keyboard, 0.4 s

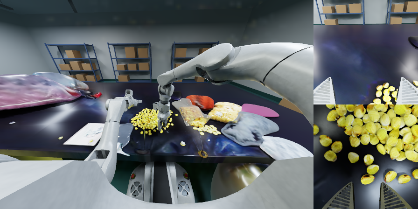R 41 510 539, -4 100 3, 69 0 73, 48. L -212 377 763, 0 40 92, 100 1 -1, 119. Base. Camera 566, 0 48 88, 100 1 0

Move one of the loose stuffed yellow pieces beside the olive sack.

R> a2 f2 w5 z2
